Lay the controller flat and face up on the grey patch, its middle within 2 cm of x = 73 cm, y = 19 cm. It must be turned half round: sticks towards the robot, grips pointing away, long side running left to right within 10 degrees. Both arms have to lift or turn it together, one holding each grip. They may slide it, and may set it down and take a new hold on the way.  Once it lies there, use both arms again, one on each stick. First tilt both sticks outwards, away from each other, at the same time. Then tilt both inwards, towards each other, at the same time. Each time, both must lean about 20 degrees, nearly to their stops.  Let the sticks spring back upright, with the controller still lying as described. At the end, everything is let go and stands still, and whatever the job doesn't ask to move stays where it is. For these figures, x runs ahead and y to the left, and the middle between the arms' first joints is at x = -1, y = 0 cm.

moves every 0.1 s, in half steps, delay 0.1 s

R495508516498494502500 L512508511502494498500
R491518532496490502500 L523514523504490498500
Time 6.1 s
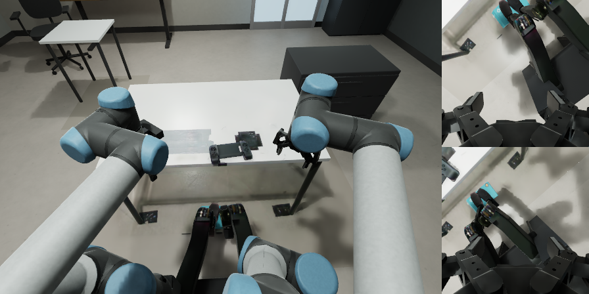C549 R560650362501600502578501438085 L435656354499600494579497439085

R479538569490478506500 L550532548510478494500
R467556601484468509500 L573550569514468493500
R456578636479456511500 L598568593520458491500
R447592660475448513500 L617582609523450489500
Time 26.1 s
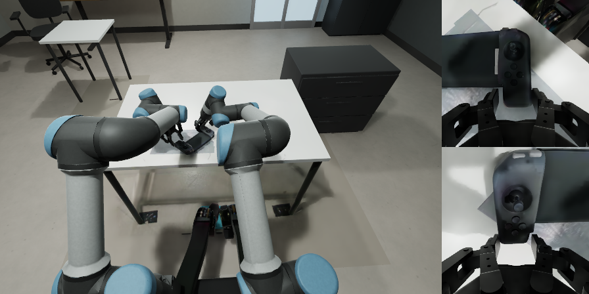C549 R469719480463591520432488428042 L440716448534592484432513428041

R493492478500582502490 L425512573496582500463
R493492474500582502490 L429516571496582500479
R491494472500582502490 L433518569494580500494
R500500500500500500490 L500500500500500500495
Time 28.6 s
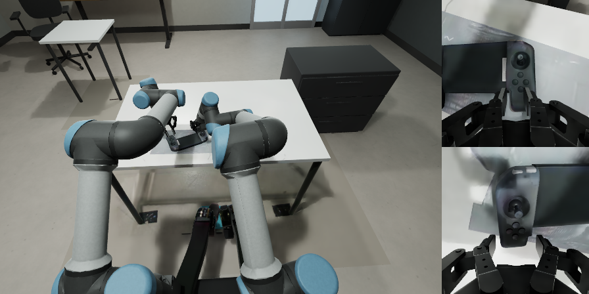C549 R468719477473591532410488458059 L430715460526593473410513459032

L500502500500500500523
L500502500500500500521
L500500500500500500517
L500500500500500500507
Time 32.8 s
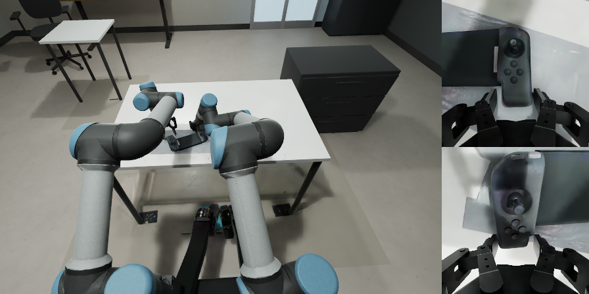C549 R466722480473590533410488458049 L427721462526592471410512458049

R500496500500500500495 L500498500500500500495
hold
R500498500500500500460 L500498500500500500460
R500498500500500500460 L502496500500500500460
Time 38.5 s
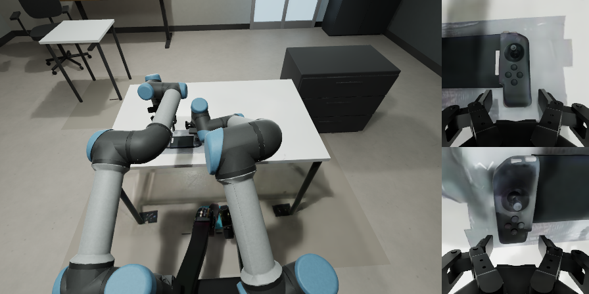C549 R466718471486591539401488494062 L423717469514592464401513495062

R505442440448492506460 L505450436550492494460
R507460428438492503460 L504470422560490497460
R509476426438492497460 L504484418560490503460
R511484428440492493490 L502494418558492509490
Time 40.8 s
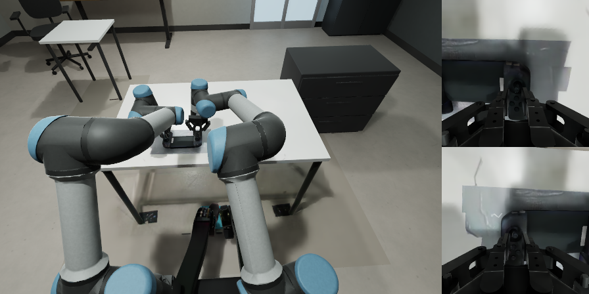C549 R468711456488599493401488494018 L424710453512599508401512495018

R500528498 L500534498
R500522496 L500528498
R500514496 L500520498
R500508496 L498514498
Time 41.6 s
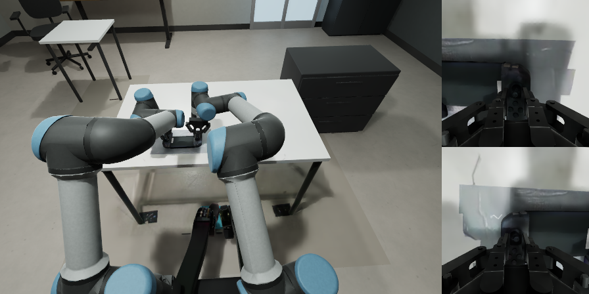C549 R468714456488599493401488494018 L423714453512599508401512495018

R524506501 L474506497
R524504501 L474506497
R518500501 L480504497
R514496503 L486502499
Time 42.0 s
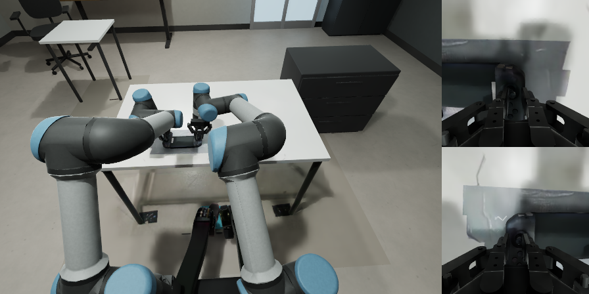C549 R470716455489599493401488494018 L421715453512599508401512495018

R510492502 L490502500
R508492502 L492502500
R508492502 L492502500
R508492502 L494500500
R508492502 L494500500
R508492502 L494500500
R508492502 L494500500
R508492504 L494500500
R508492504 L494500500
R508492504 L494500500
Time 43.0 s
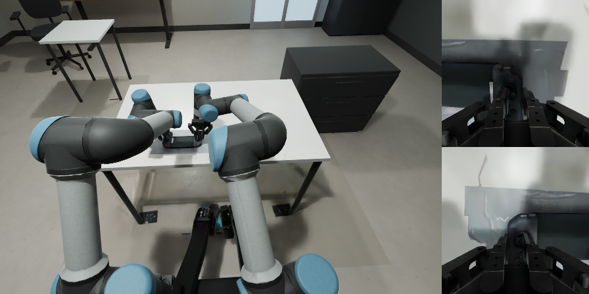C549 R471716455488599493401488494018 L420715453512599508401513495019

R508492504 L494500500
R502486504 L500498500
R496482504 L504496500
R486482503 L514496501
R476484503 L524496501
R470488501 L532492501
R464496500 L538488502
R464502498 L538490502
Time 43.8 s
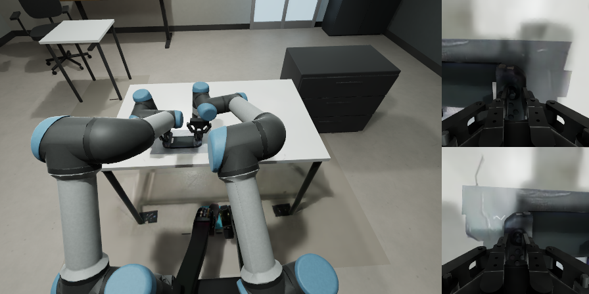C549 R469715455488599493401488494018 L422715453512599507401512495018

R466506498 L536492502
R474506499 L528494501
R482506499 L520494501
R488504499 L514494501
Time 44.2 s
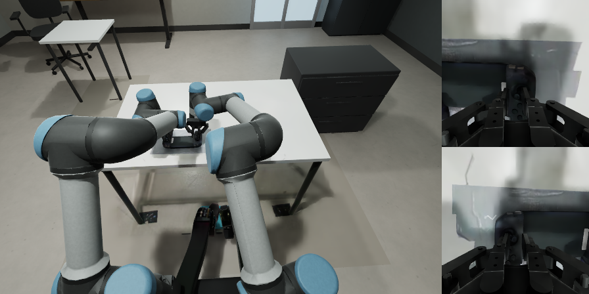C549 R465715455488599493401488494018 L426715453512599507401512494018

R492502498 L510494500
R494502498 L508494500
R494502498 L508494502
R494502496 L508494502
R494502496 L508494502
R494502496 L508494502
R494502496 L508494502
R494502496 L508494502
R494502496 L508494502
R494502496 L508496502
R494502496 L508496502
R494502496 L508496502
R502502496 L500494502
R508500496 L492492502
R516500497 L484492501
R522498499 L478492501
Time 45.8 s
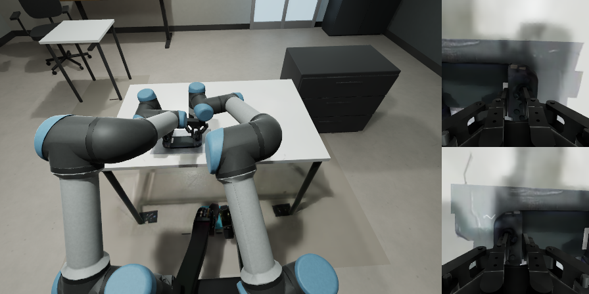C549 R465715455489599493401488494018 L426715453511599507401512494018

R520482499 L478480501
R516466501 L482470501
R512436501500502500540 L486442501502498500540
R512412501500502500540 L486416501502498500540
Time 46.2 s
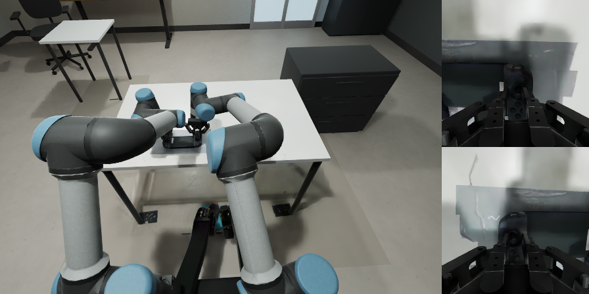C549 R467715455489599493401488494018 L424714452512599507401512495018

R520392501500502500540 L478398501502498500540
R528380503500500502540 L468386501502500500540
R528390503500500502540 L470396501502500500540
R526404503500500502540 L472408501502500500540
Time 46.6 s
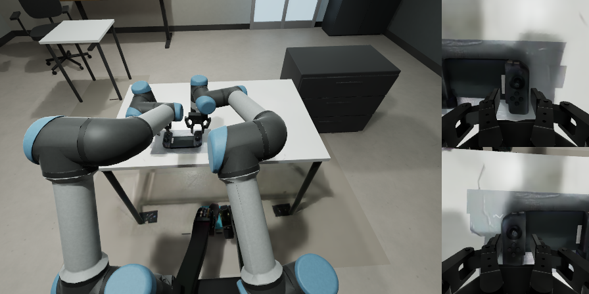C549 R469705455489599492401488495048 L423704452512599508401512494050

R518430503502500500530 L480434501500500500527
R512450503502500500527 L486456501500500500526
R508468502502500500523 L490474502500500500522
R506478502502500500512 L492484502500500500510
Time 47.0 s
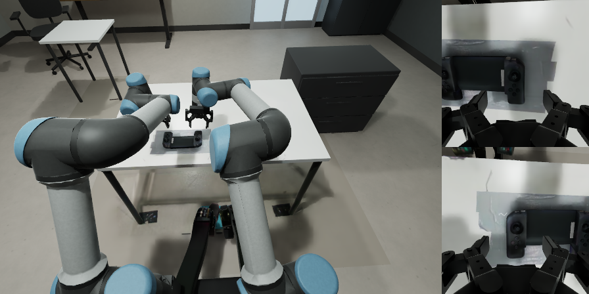C549 R471697455489599492401488495077 L421695452511599508401512495079

R504482502 L492490502
R504484502 L492492502
R504486502 L494494502
R502490502 L496496500
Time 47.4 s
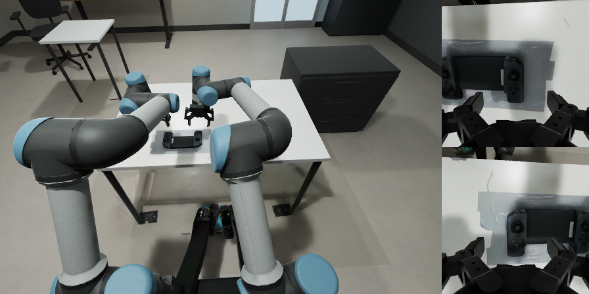C549 R471695455489599492401488495085 L420694452511599507401512495085

R502494502
hold
hold
hold
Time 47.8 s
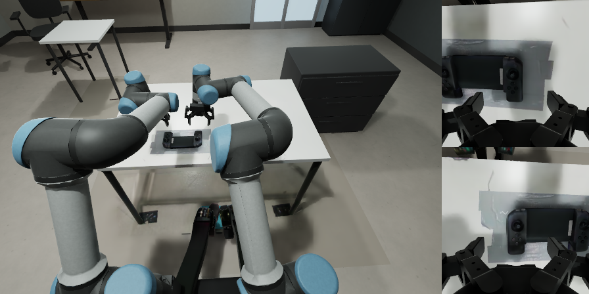C549 R472694456489599493401488495085 L420694452511599508401512495085

R498504500
R498504500
R498504500
R498504498
R498506498
R498506498
R500506498
R500506498
R500506498
R500504498
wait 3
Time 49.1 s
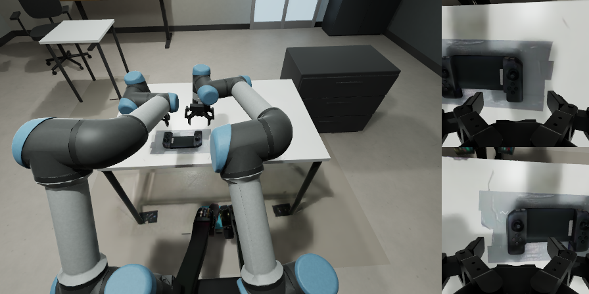C549 R472694456489599493401488495085 L420694452511599508401512495085

hold
hold
hold
hold
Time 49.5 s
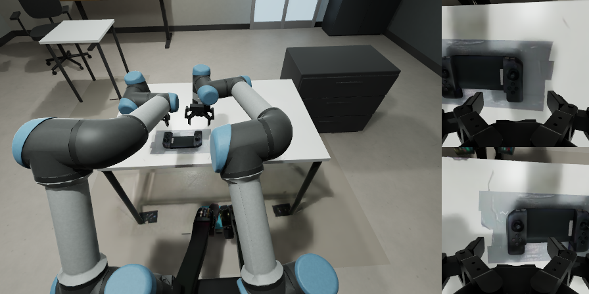C549 R472694455489599493401488495085 L420694452511599508401512495085

done
